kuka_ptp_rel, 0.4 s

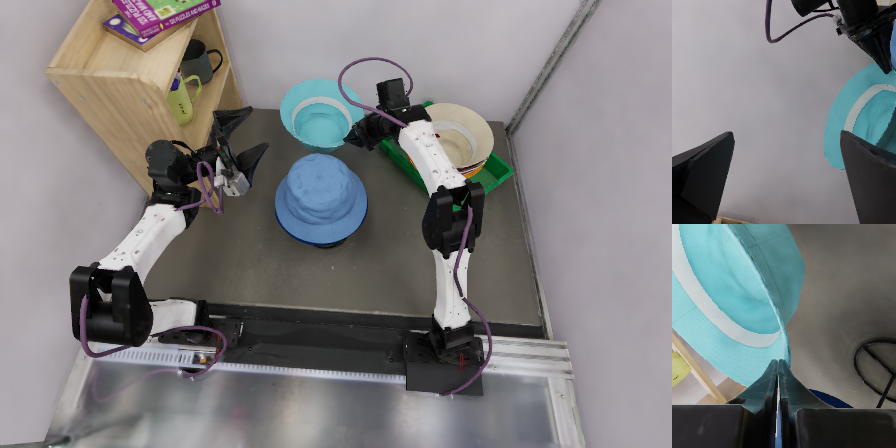R joints 20 125 122 -45 -15 71, 504 -39 197, 48 47 -74, -52 -52 -68, 0. L joints -3 71 47 42 60 60, 364 159 365, 45 -88 14, -18 -24 -96, 86. Camera -164 -47 958, 47 3 -88, 7 -100 0

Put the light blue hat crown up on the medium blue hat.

R: PTP_REL {A1 0.03, A2 0.24, A3 0.53, A4 -0.42, A5 0.07, A6 0.01}
L: GRIP(86.0)
